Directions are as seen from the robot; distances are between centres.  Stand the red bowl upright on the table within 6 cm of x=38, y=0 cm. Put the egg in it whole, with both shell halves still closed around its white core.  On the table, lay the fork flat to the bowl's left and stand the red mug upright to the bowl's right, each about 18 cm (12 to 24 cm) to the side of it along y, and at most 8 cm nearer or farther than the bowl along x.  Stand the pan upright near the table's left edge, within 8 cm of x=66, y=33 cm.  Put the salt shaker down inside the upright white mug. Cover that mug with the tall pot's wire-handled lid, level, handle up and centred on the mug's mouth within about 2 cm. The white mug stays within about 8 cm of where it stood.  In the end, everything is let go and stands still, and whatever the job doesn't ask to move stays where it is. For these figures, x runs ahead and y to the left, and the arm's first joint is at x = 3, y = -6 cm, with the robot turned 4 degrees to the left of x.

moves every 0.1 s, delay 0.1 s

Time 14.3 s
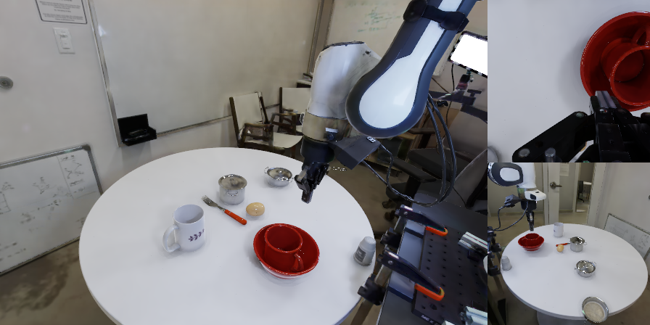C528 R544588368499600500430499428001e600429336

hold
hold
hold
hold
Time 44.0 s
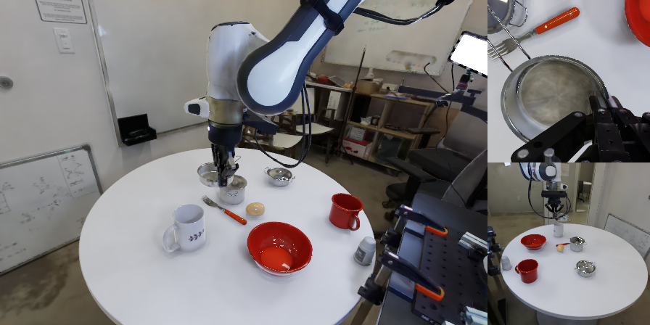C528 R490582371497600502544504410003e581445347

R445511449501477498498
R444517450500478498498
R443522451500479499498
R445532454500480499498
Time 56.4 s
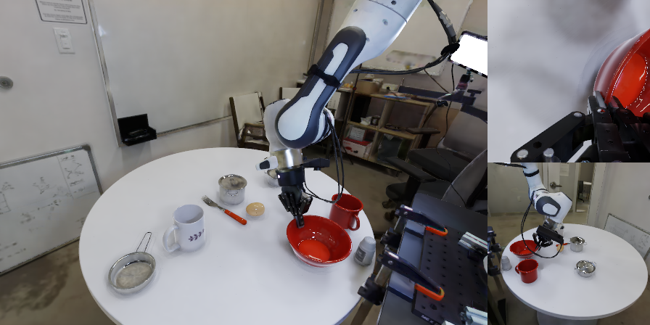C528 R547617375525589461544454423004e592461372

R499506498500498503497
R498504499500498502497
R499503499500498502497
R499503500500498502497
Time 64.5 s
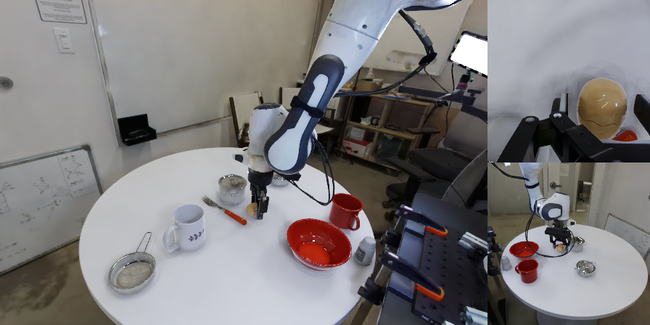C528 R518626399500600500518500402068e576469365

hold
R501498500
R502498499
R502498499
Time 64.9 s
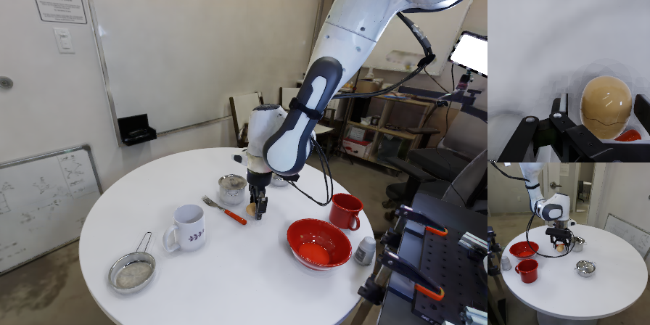C528 R517626400500600500518500402068e576470365

R501498499
R501498499
R501498499
R501498499
R501498499
R501498499
R502498499
R501498499
R501498499
R502498499
R502498498
R502499498
R502499498
R502499498
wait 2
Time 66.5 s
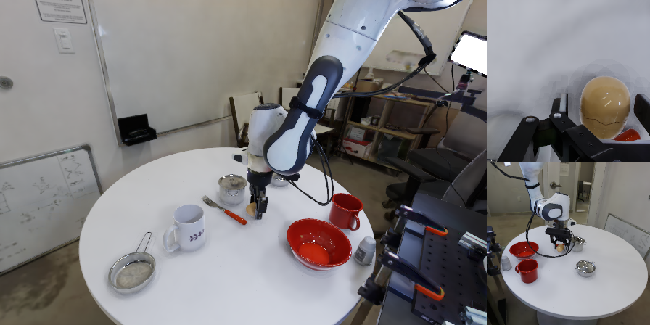C528 R517625400500600500518500402068e576469365

hold
hold
hold
R500501500500501500460
R500501500500501500460
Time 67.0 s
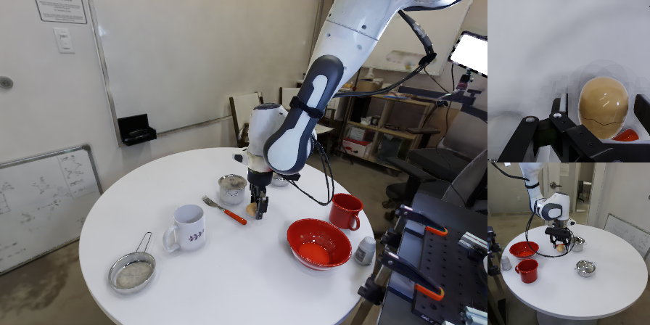C528 R517625400500600500518500402066e576469365

R500501500500500500460
R499501500500500500460
R499501500500500500460
R500501500500500500460
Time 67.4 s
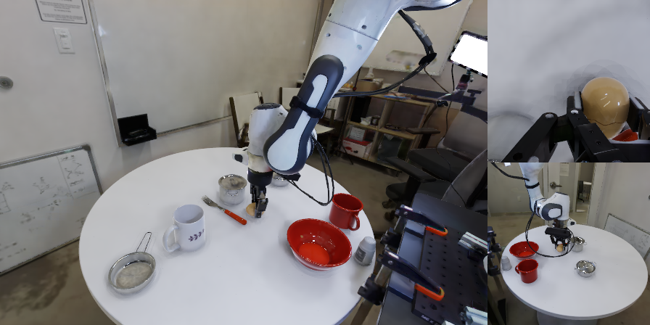C528 R517625400500600500518500402044e576469365

R500501500500500500460
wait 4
R499495500
R499489500
R501473499
R503458498
R516445486
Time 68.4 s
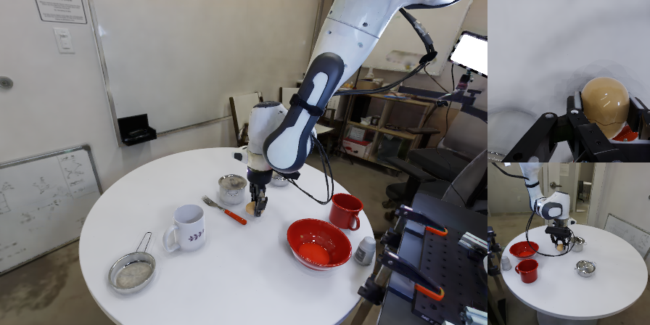C528 R517623400500600500518500402044e577467364

R529438474
R544444460
R554452450
R559462444
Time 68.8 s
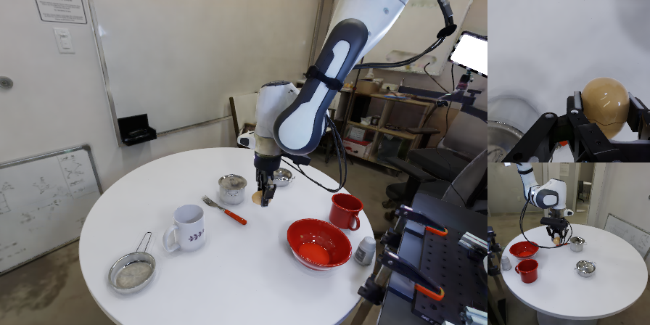C528 R523609394500600500519499402044e583454359

R559470443
R559479443501502502490
R557485444502502502490
R553501449503502502490
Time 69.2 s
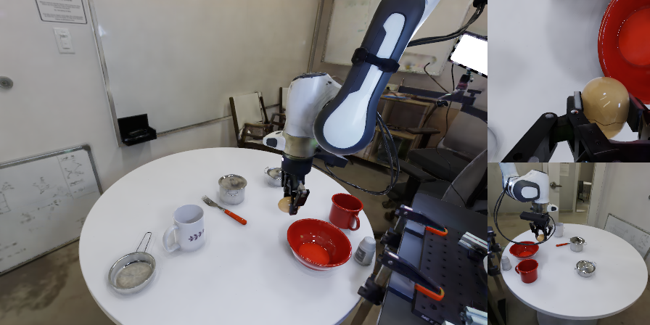C528 R540603376502600497519497402044e589442351

R547514453503502502490
R532534465503502502490
R519549477502501503490
R505552491502501503490
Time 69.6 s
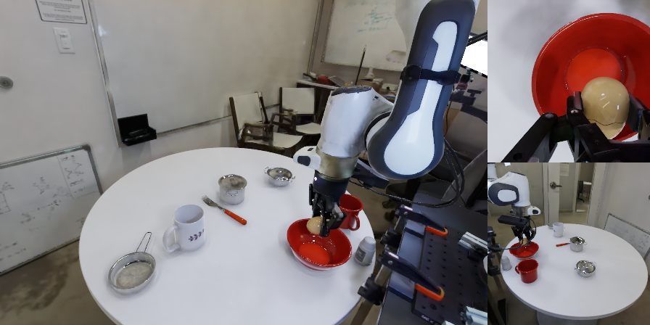C528 R556608362502600498519498402044e587441346

R498552500502501502490
R493542507502501502490
R489533511503501502490
R487521511503501502490
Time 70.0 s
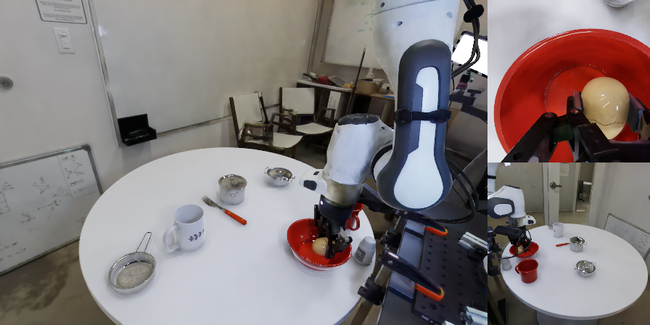C528 R559621358502600498519497402044e575452349

R488512510503502502490
R488507509503502502490
R489504509503502502490
R490503509503501502490
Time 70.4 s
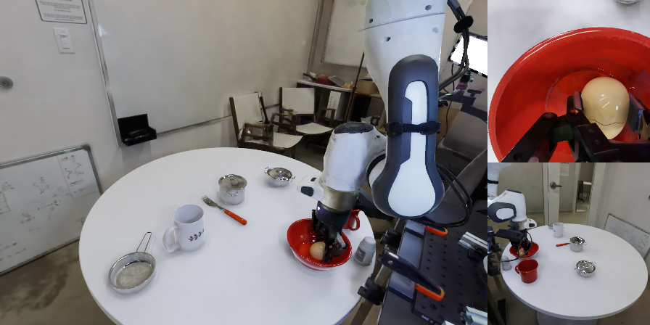C528 R559624358502600498519498402044e573456349

R490503508502501502490
R492503506
R495503504
R498502502
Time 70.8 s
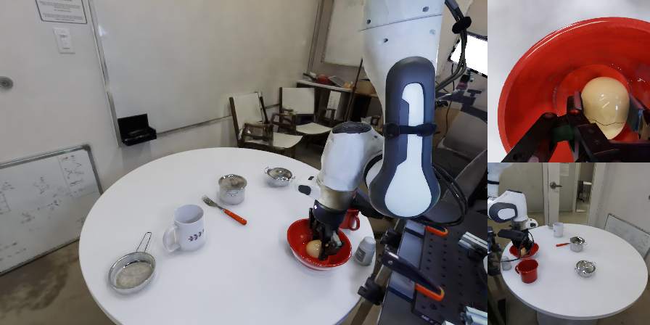C528 R556624360501600500518500402044e572456349

hold
hold
hold
hold
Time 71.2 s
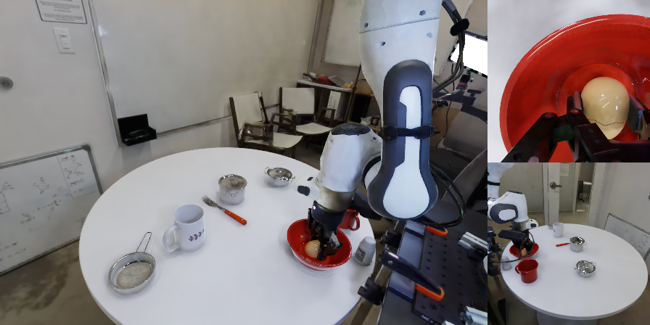C528 R556625361500600500518500402044e571457349

hold
R500499499500500500515
R500498499500500500515
R500498499500500500515
R500498500500500500507
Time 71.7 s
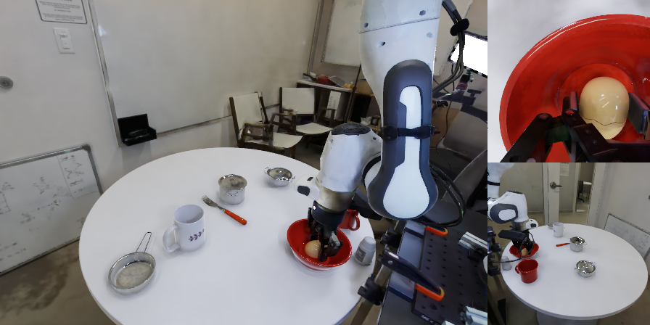C528 R556625361500600500518500402059e571457349

R500492500
R500485500
R500476500
R502469499
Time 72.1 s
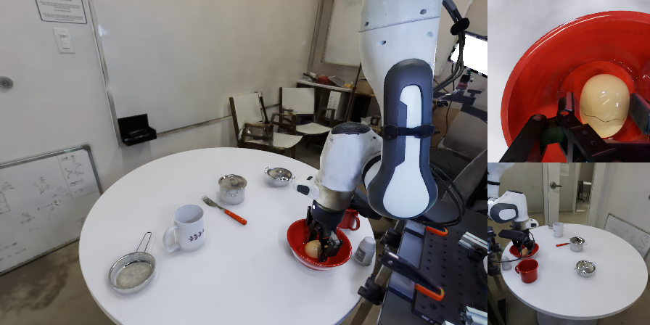C528 R555623361499600500518500402058e573455348

R507456498500502499500
R511445498499504498500
R523433501499511498500
R535425503499516498500
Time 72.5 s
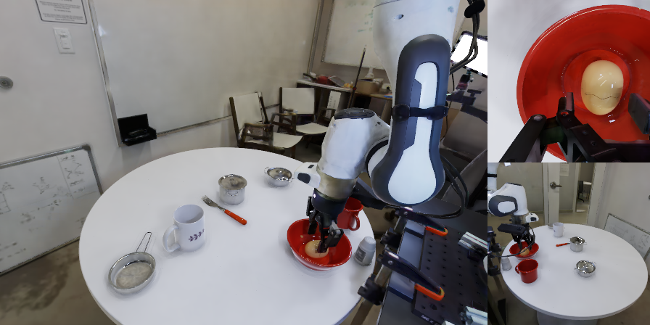C528 R554615361499600501516501401058e579447346

R556438506499521499500
R572455508499523499500
R580477501498523499500
R580493494498522499500
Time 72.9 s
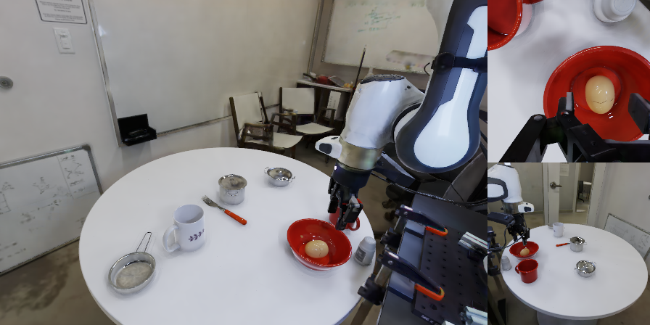C528 R571599365500600501493501400058e596433343

R561502484499517500500
R544506477500513500500
R524505481500507500500
R511504487500503500500
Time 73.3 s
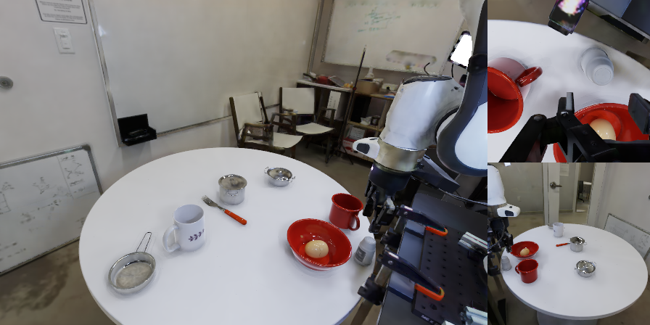C528 R586599361500600500479500402058e600432343

R503503495
R502501500
R502501501
R502501502
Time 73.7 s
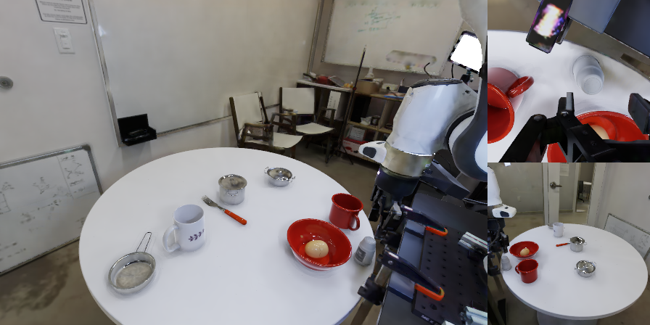C528 R587600359500600500477500403058e598433343

hold
hold
hold
hold
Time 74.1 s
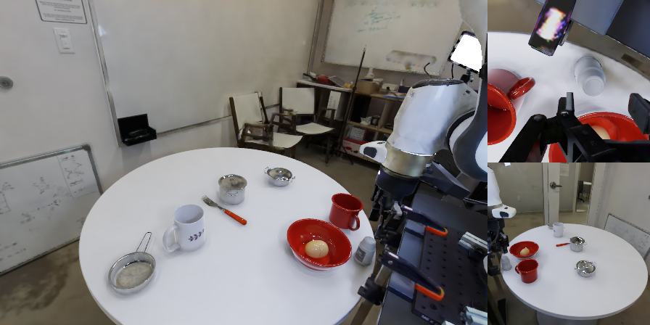C528 R588600359500600500477500403058e597433343

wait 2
R500509501500500500494
R500516501500500500494
R501517501
R501520501
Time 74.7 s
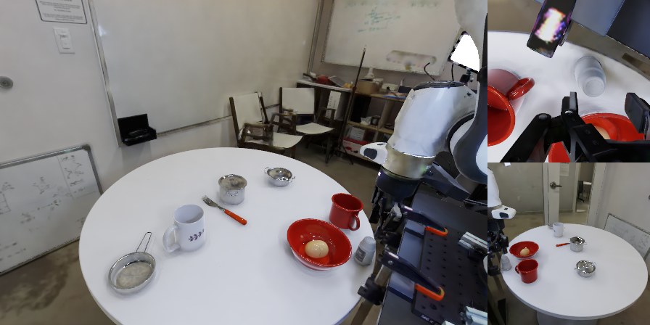C528 R588602359499600500477500403052e594436345

R499521500
R498520500
R498518500
R498515501
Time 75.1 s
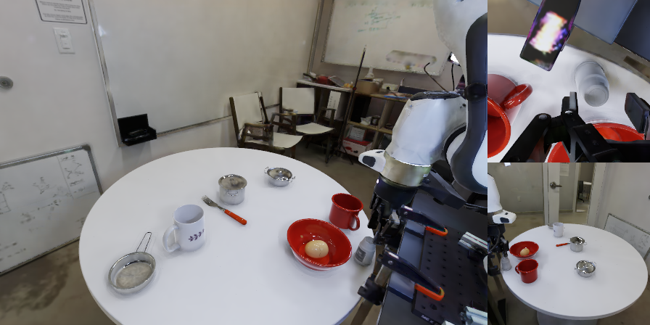C528 R588606359500600500477500403052e589440348

R498514501
R498513501
R498513501
R498510501
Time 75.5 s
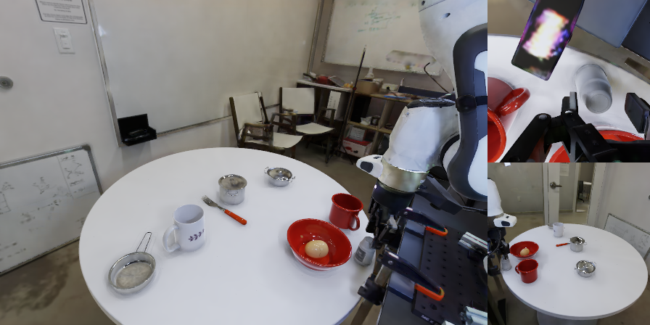C528 R588610359500600500478500402052e585445350

R499508501
R498505501
R498503500
R498502500
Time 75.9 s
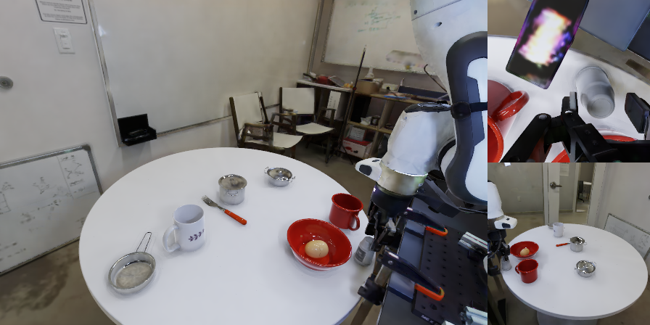C528 R589611359500600500478500402052e583447352

R498501500
hold
hold
hold
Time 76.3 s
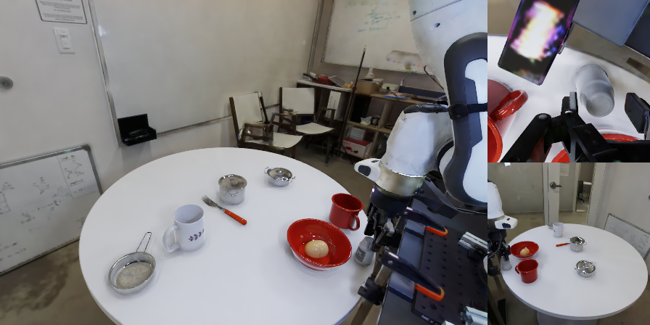C528 R588612359500600500477500403052e583447351

hold
hold
hold
hold
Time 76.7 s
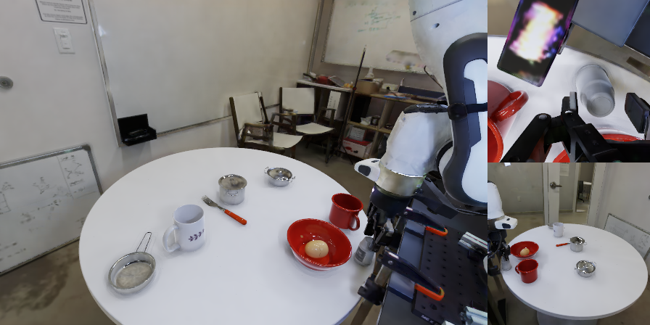C528 R588612359500600500476500403052e583447352

hold
hold
R500500500500499500460
R501500500500499500460
R501500500500499500460
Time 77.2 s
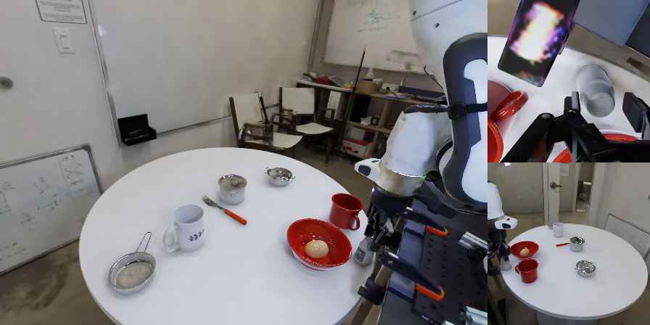C528 R588612359500600500476500403043e583447352

R501500500500500500462
R501500500500500500471
R500500500500500500471
R500500500500500500471
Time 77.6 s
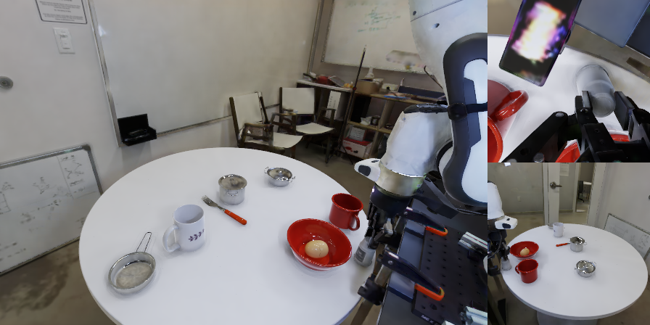C528 R588612359500600500477500403029e584447352

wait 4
R501495503
R502489505
R502479509
R503470512
R500456516
R498444517
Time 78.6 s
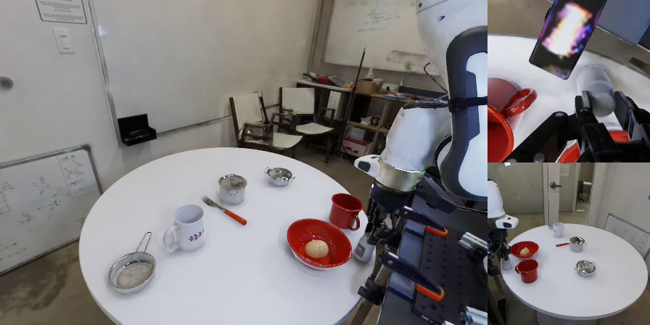C528 R588609362500600500477500403029e588443351

R491431518
R485422518
R471420517e578448408
R460420515e558460405
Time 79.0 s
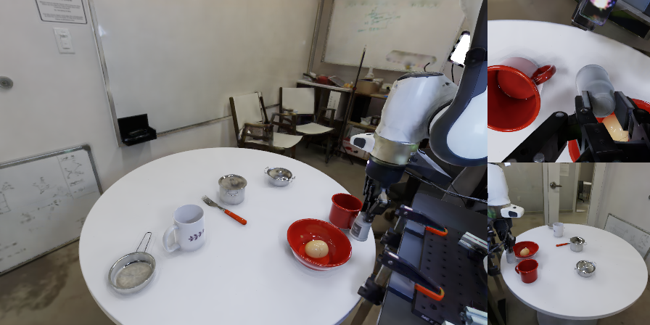C528 R584595370500600500476500403029e608429341

R441428507e537472419
R427437501
R425456499
R426472498
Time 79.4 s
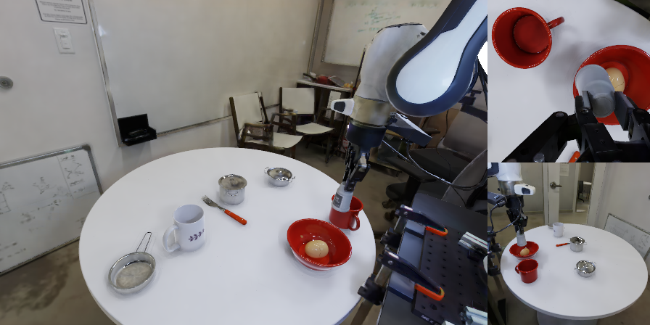C528 R568578373499600501478500402029e616422325

R422486495499502498490
R418493493498503498490
R416500491498503498490
R415504492498502498490
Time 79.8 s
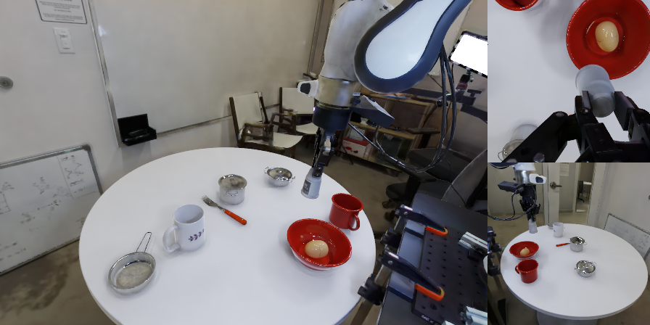C528 R543570373498600502478501402029e611423326

R415506492498502497490
R414507492498502497490
R413507493499503497490
R413507493499503497490
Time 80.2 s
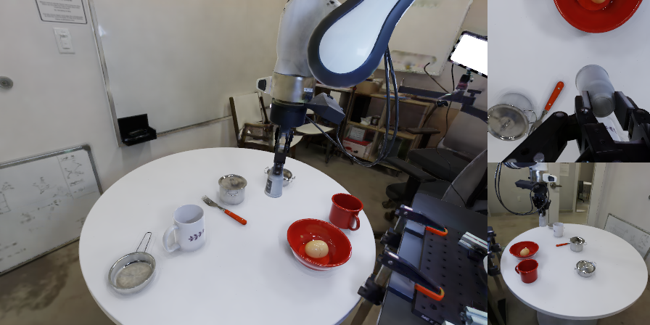C528 R522570372497600501479500402029e602428333

R413507493499503497490
R414507493500502497490
R414509494500502497490
R414512494501502497490
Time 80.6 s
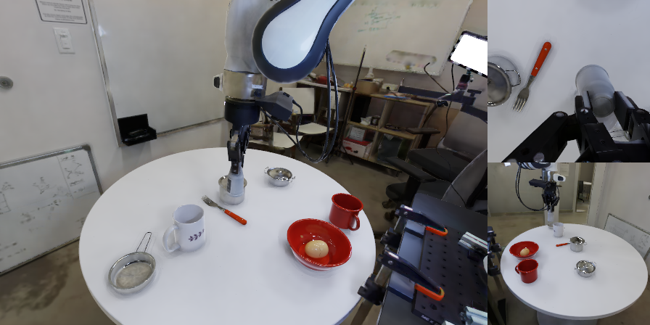C528 R494570370497600499479498402029e588437340

R421523495501502496490
R428534496501503496490
R450541497502503496490
R469543499502503497490
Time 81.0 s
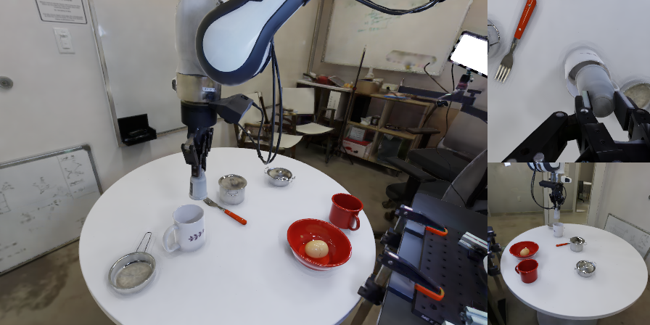C528 R474575369497600498479497402029e576448344

R485532499502502497490
R492518500503502497490
R493506499503502498490
R494501497504502498490
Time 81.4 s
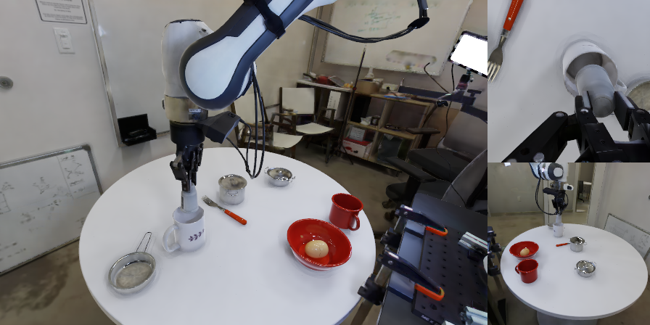C528 R472583370499600497478497402029e571456346

R496500496503502498490
R498501495503502498490
R499502495503501498490
R500502497502501498490
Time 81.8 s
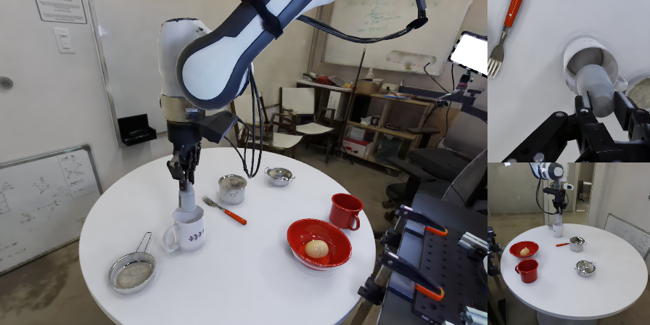C528 R470583370499600499477498403029e570456345

R501502499
hold
R501501502
hold
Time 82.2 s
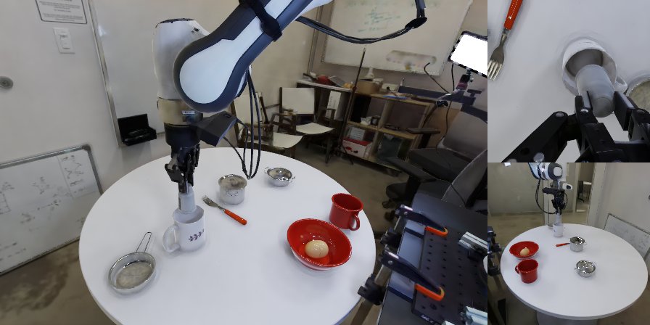C528 R470583369500600500476500403029e569456344

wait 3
R500509499
R500518499
R500529499
R498536500
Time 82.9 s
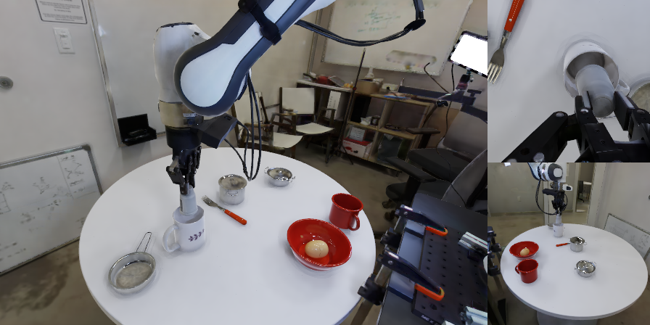C528 R471586369502600500477500403029e568458345

R496540501
R494540501
R493529501
R492525501
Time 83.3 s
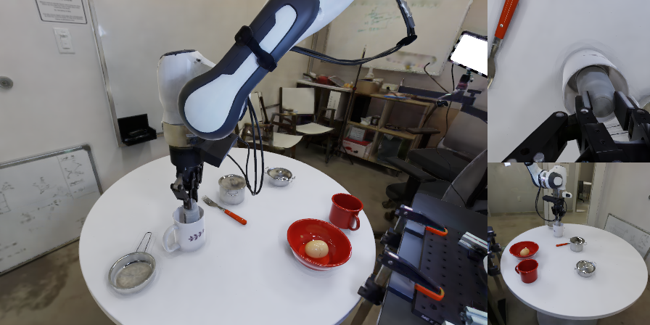C528 R472597369503600499477500403029e566463346

R492521501501500503490
R492517501501500503490
R493517501
R493515501
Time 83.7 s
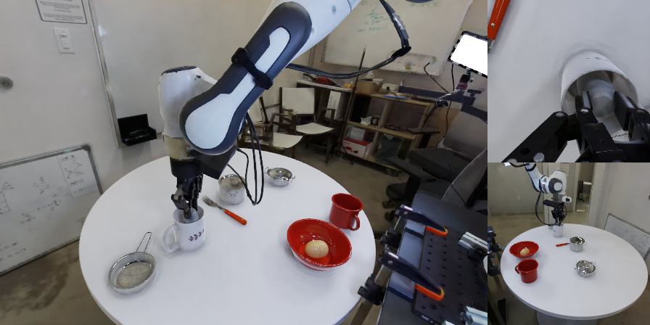C528 R472603369502600499477499403029e563468347

R494514501
R494512501
R494511501
R494510501
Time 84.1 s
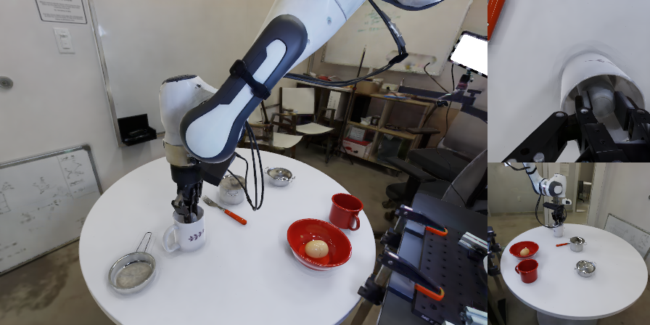C528 R472607369502600499477499403029e562471347

R494510501
R495509501
R495507501
R495504501
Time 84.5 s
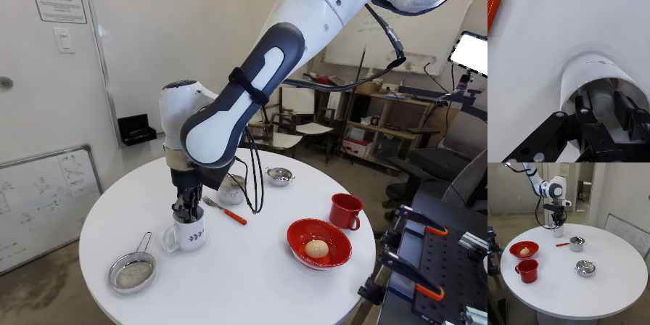C528 R472610369502600499477499403029e562472348

R495502501
R495502501
R495502501
R497502500
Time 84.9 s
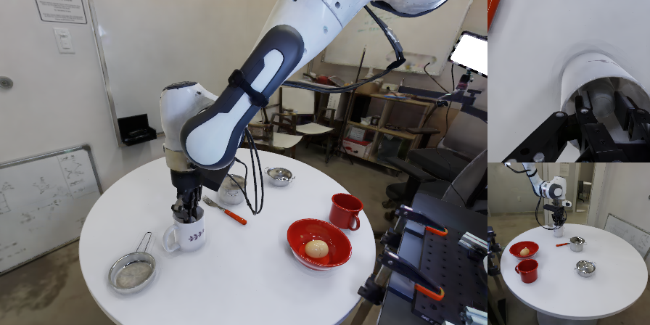C528 R471610369501600499477499403029e561473347

R498501500
hold
hold
hold
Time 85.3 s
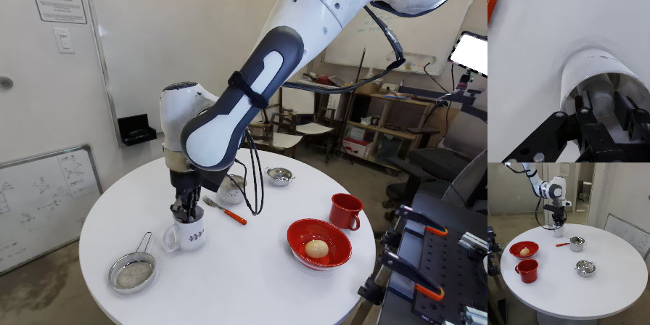C528 R470610369500600500477500403029e561473347

hold
R501501499
R501501499
R501501499
R501501499
R501501499
R501501499
R501501499
R501501499
R501501499
R501501499
R501501499
R502501499
R501501499500500500514
R501501499500500500505
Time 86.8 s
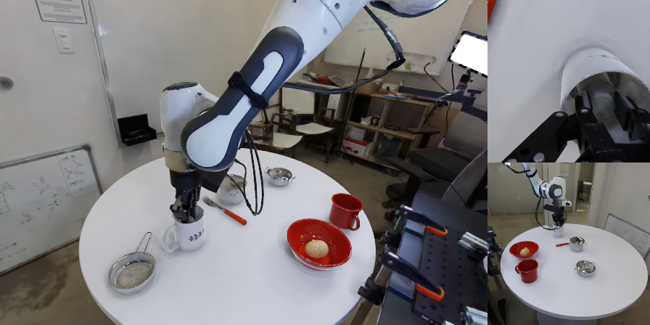C528 R470610369500600500477500403029e561473347

R502501499500500500505
R501499500
R499492502
R499486502
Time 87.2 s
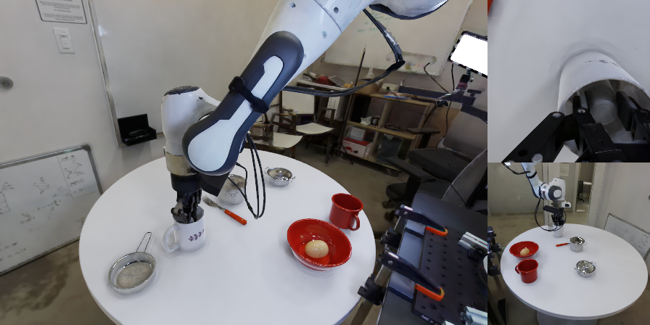C528 R471612368500600500477500403033e561473347

R499480502
R499475502
R501469501
R503466500
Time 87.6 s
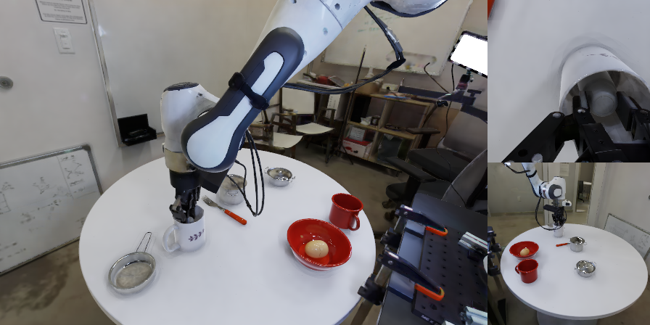C528 R469609369499600500477500403033e561472347

R509455500499502498500
R514445501499505497500
R531443512498510497500
R547445522498515497500
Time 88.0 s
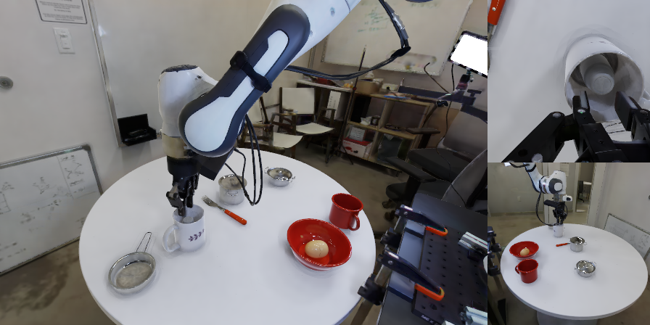C528 R469598371498600502473501404033e565465346

R563468533498518497500
R573491539497521497500
R573513538497522498500
R567527535498522500500
